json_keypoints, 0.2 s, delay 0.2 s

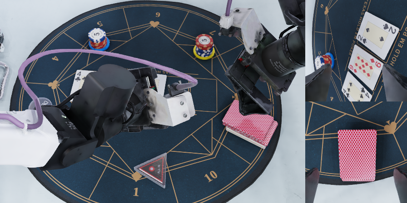R 316 -154 118, 23 47 -85, 87 -49 -4, 85. L 317 59 109, 75 -47 -47, -63 -26 -74, 56. Camera -127 16 731, 56 2 -83, 4 -100 0
{"right": {"points": [288.8, -210.9, 219.9, 270.7, -128.5, 119.7, 361.9, -179.4, 115.9]}, "left": {"points": [227.8, 116.1, 165.0, 293.5, 49.3, 81.1, 341.0, 69.0, 136.8]}}

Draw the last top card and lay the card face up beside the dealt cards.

{"right": {"points": [284.9, -212.3, 235.8, 267.5, -129.6, 135.6, 359.7, -181.0, 132.8]}, "left": {"points": [237.0, 132.7, 193.7, 312.7, 61.5, 120.2, 360.0, 115.3, 165.9]}}
